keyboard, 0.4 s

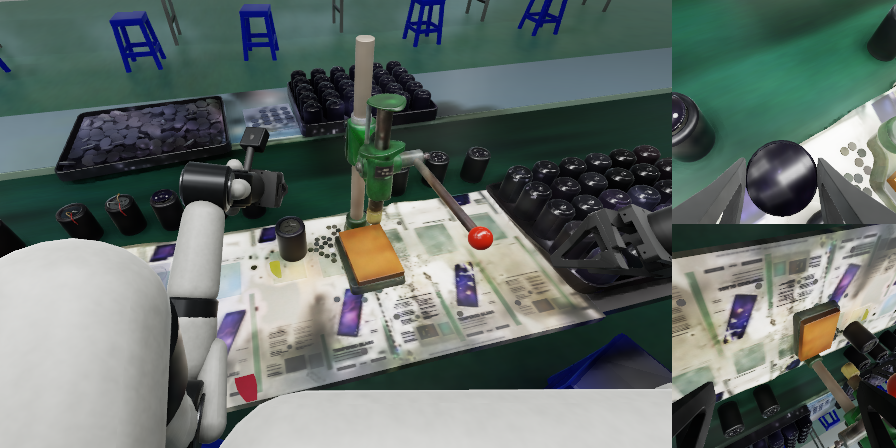R 324 353 272, -50 84 23, -86 -45 -23, 89. L -131 448 543, 30 62 72, 95 -11 -30, 44. Base. Camera 583, 0 72 70, 100 0 0

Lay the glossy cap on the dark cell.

R> a37 f50 s43 k11 e5 j12 L> r21 s43 k1 e5 l13 x6
